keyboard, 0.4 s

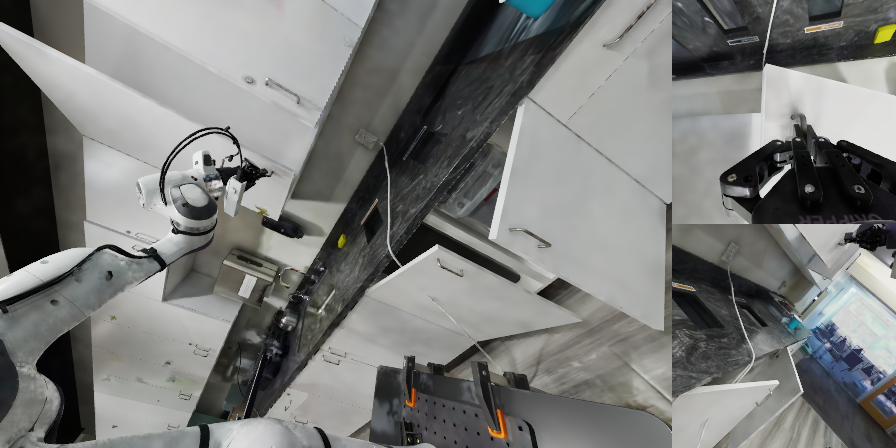R -271 -149 750, 24 52 82, -96 -1 28, 10. Camera 406, -39 21 90, 47 89 0

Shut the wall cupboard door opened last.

> a1 r1 z30
